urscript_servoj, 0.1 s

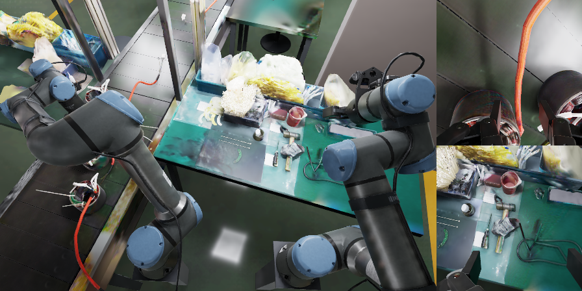R joints -73 -53 -112 -77 82 15, 370 -327 433, 49 0 -87, -1 -100 0, 87. L joints -41 -119 -82 -83 85 24, 513 620 129, -8 -24 -97, 43 -88 18, 42. Camera -148 36 1069, 53 2 -85, 5 -100 1
servoj([-1.2755, -0.9270, -1.9486, -1.3413, 1.4253, 0.2561]) # right
rq_move(2) # right
servoj([-0.7097, -2.0745, -1.4226, -1.4490, 1.4850, 0.4229]) # left
rq_move(133) # left

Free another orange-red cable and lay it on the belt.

servoj([-0.7098, -2.0759, -1.4474, -1.4223, 1.4849, 0.4219]) # left
